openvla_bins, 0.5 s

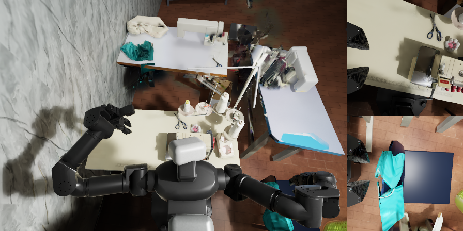R 718 439 1070, 18 53 83, 6 83 -55, 30. L -261 81 1066, 31 40 86, 19 86 -47, 29. Camera 1408, -1 -47 -88

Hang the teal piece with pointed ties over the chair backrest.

done
